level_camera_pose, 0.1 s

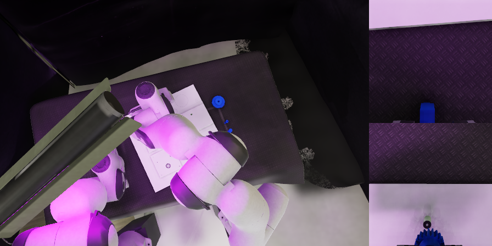R -137 1193 316, 0 100 1, 90 0 44, 15. L -283 1209 62, 1 100 0, 37 0 -93, 28. Camera 1257, 0 98 21, 100 0 0
R466798329500600501590500544015 L429802265501600500537500407028

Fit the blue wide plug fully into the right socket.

R464801331500600500590500545000 L429807267500600500536500407027
